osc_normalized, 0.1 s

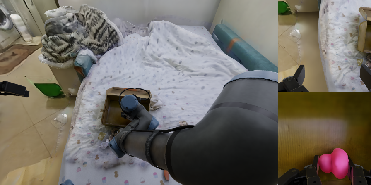R 534 -31 254, 34 -3 -94, -10 -99 -1, 44. L 371 353 664, 50 2 -87, -1 -100 -3, 88. Camera 67 -63 987, 69 -1 -72, -1 -100 0

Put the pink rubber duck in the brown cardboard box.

[0.004, 0.001, 0.004, 0.000, 0.000, 0.000, 0.77, 0.000, 0.000, 0.000, 0.000, 0.000, 0.000, -1.00]
